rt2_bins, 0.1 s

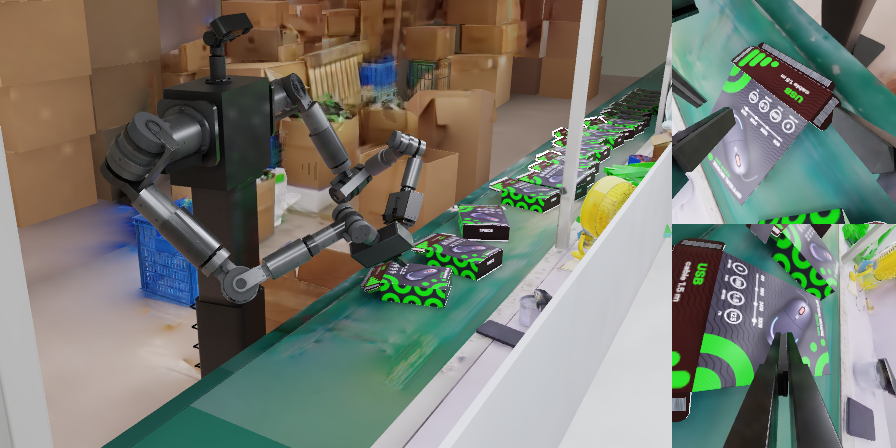R 497 100 109, 35 67 -65, 85 6 52, 0. L 436 210 116, -10 -51 -85, -62 70 -35, 80. Camera 951 -1672 888, -33 88 -34, 94 35 0

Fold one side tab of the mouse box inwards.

0 129 128 123 128 129 128 255 125 128 123 128 128 128 0
